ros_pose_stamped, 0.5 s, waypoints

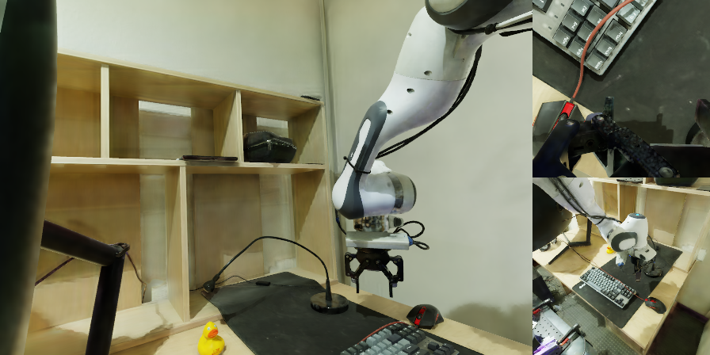R 575 -231 99, 6 -4 -100, 84 54 3, 76. Camera 148 390 367, 82 -56 7, -56 -83 -5
pose: {position: {x: 0.5747, y: -0.2310, z: 0.0985}, orientation: {x: 0.478, y: 0.877, z: 0.000, w: 0.037}}
gripper: {position: 0.0760}

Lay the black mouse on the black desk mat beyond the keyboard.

pose: {position: {x: 0.5372, y: -0.3342, z: 0.0904}, orientation: {x: 0.609, y: 0.793, z: -0.003, w: 0.010}}
gripper: {position: 0.0825}
